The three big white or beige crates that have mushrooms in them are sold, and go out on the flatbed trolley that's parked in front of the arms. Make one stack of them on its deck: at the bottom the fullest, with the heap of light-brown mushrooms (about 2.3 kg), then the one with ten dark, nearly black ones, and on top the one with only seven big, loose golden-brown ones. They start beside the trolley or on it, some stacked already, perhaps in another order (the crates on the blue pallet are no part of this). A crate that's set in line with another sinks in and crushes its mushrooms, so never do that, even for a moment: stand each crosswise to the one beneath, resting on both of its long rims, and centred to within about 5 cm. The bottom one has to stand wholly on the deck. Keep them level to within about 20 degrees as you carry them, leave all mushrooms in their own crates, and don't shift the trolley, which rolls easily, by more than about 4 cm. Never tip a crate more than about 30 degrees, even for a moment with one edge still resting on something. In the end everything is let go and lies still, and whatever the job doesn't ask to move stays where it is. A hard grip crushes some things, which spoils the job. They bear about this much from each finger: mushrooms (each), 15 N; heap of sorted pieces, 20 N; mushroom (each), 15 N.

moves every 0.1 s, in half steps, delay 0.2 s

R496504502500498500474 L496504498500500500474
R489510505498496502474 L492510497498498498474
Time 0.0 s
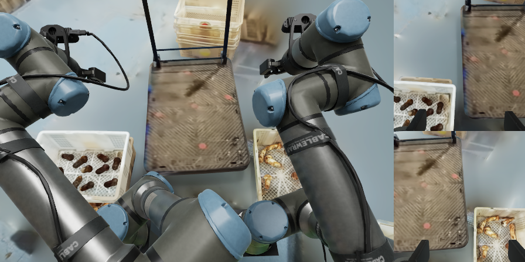C559 R562633377500588548600499501088 L416635372499588548600500502088

R466532516496488504475 L473532487495494495475
R444550528493480505490 L460552479491492493491
R415578540491470507500 L436582466485488488500
R400592549487464509500 L426596463484486486500
R387604553485462508500 L417608456484482484500
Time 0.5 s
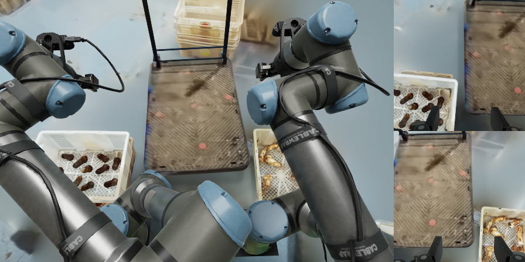C559 R553641381492589545599503512062 L409644368501590544600496507062

R385604553485460506500 L419608454484482484500
R383604549487462507500 L418606448486482484500
R382604546487462505500 L420604446486480484500
R380602544487466505500 L424602443489478487500
R376600544490466503500 L426602441491476487500
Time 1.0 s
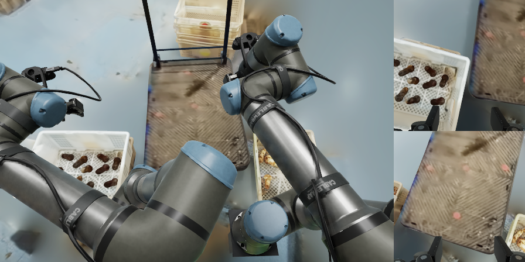C559 R527665392476592530591511540062 L391668357507594533596485522062

R376598542490468503500 L431600437493474489500
R374594542492470501500 L433598436493472489500
R372594541492470501500 L437596434493470489500
R373594539492470501500 L438596432495468489500
R373594539492470501500 L440596430497468490500
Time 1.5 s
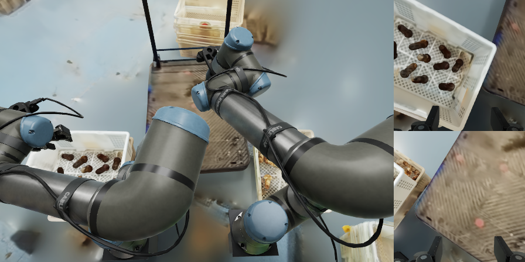C559 R499687402469594515578516560062 L375690343509595529588478542062

R373594539494472499500 L442594431497468492500
R370594541494472499500 L442594429497468492500
R372592541494472499500 L444594429497468492500
R372592543494472499500 L444594425499468490500
R372592543494472499500 L446594425499470490500
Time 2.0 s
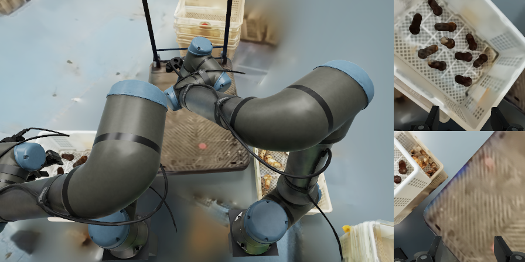C559 R471709411467594502563520575062 L361712328509595529573474563062

R372592545494472499500 L447594423499468490500
R372592543494472499500 L446594425499470492500
R372592543494472497500 L446596425501468492500
R372594541494472497500 L448596425501470492500
R374594540494472497500 L448598427501468490500
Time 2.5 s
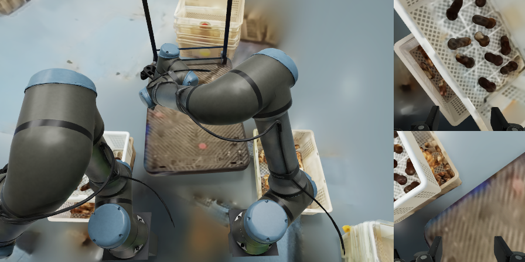C559 R442729421468594491545523586062 L349733311508595531554470579062

R375598538494472497500 L448598429501468490500
R375600532494472497500 L445600435503468492500
R376606526494472497500 L447602441503468492500
R384612510494472497500 L445606455503468492500
R389618503496470498500 L444608463503468492500
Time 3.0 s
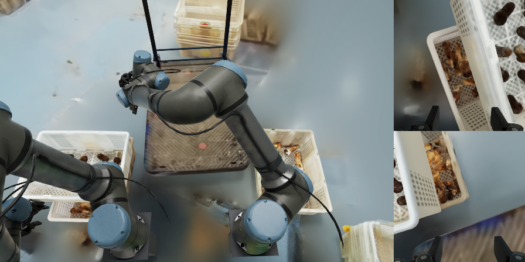C559 R413751429474594480526527593062 L337755295506594534530465589062

R401622488496472498500 L442610479503468494500
R407626483498472498500 L443610487502468496500
R430614478498478498500 L452598498502474496500
R448600480498482498500 L464586502502480498500
R473564487498490498500 L479554504500490498500
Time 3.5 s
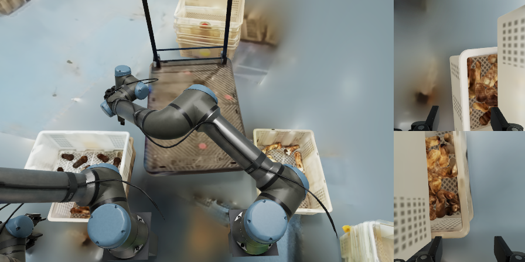C559 R391778427480594473506529596062 L325780290502593537506463593062

R485538492 L490534503
R496514498 L496510502
R498508498 L498506500
R500502500
hold
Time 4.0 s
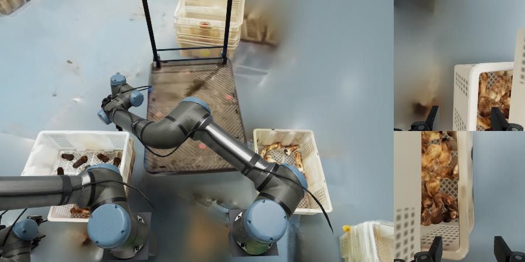C559 R388787425483594471502529596062 L322787291501593537502463593062

hold
hold
hold
R498510496 L501510508
R497520492 L502520518500498500500
R497556477500498500500 L505552541
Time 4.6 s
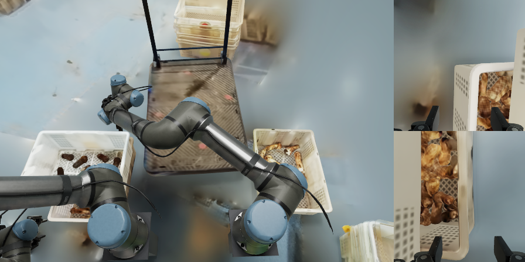C559 R388787425483594471502529596062 L322788291501593537502463593062

R496586467 L505576557502496500500
R498594466 L506586555
R499584472 L503576543
R503564478 L501558526
R502554482 L502548520
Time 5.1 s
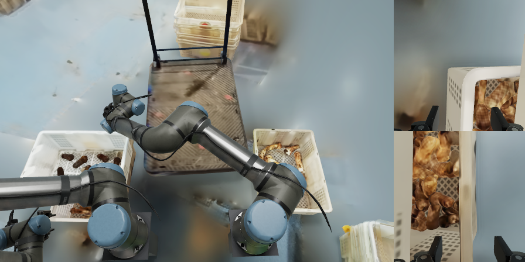C559 R387802420483594472501529596062 L323803301500593538500462593062

R501532488 L501528512
R503524492 L501518508
R500510496 L500506504
R502508496
R502504496
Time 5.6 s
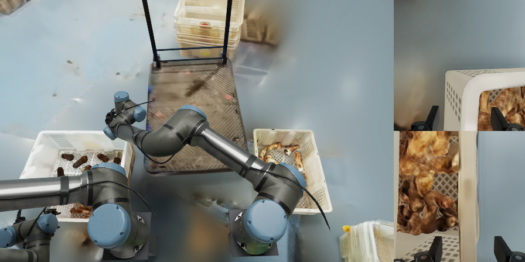C559 R387809418483594471501529596062 L323809303500593538500462593062

R502504498
hold
hold
hold
hold
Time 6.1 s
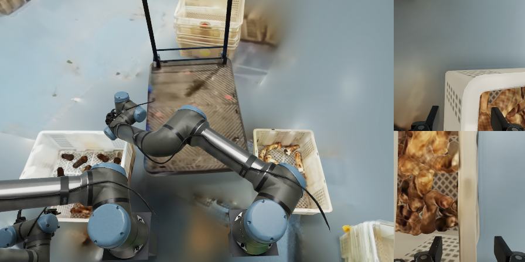C559 R387810417483594471501529596062 L323809304500593538500462593062

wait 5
R500500500500498500460 L500500500500500500460
R500498500500498500460 L500498500500500500460
R498498500500498500460 L500498500500500500460
R498498500500500500460 L500500500500500500460
R498498502500500500469 L500500500500500500469
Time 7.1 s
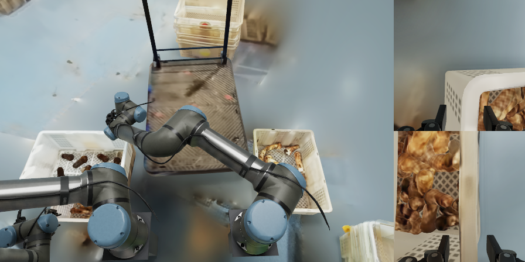C559 R387810417483594471500530596031 L323809304500593538500462593031

R498498500500500500480 L500500496498500500478
R498498500500500500481 L500496498498500500481
R500498500500500500481 L498496498498500502481
R500498500500500500481 L498496498500500502481
L496498500
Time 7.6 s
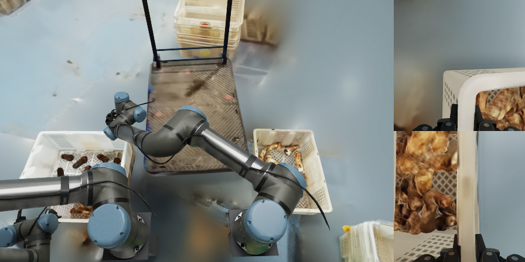C559 R387810417483594471500530596019 L323809304501593538500462593019

L496498500
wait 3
R500496500 L498496500
R498494500 L498494500
R498480502 L498480502
R496466502 L500468502
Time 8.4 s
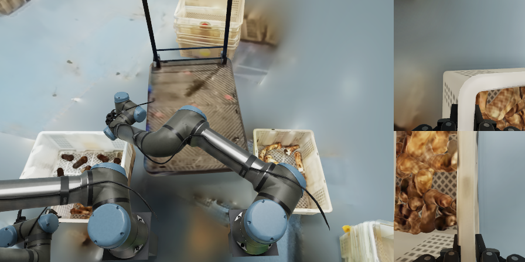C559 R387810417484594471501530595019 L323809304500593538500462593019

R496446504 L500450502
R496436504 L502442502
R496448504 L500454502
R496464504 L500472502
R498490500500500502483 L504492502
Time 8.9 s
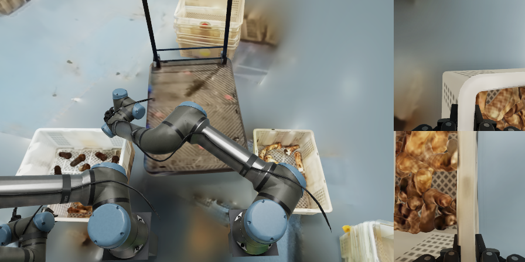C559 R387800417483594471500530596017 L323799304499593538500462593019

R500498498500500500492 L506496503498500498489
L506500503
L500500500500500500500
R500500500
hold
